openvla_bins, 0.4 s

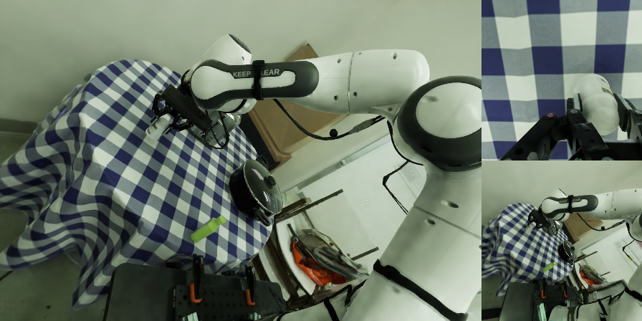R -247 -103 710, -72 52 46, -69 -59 -42, 38. Camera 516, 73 -52 -45

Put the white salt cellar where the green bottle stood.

104 126 135 128 128 128 0
